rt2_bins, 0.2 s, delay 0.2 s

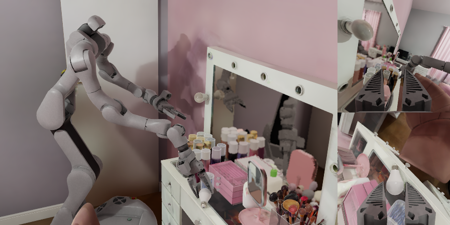R 615 -315 38, 45 -22 -86, -84 22 -50, 73. L 456 77 287, 64 -76 -13, -70 -64 30, 74. Camera 591 -1830 1013, -10 93 -34, 99 10 0

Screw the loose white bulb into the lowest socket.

0 128 128 128 127 128 128 146 128 128 128 128 128 128 98
